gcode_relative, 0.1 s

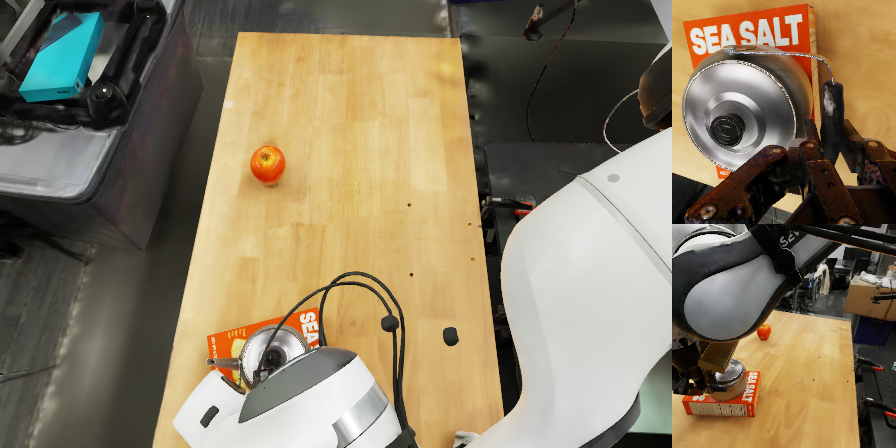R 606 336 142, 5 -25 -97, -20 95 -25, 18. Camera 517 366 809, 3 -44 -90, -100 -6 0

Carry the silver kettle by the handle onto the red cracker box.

G91 G1 X0.3 Y-0.1 Z-3.0 A-2.0 B-0.4 C-0.1 S0.1
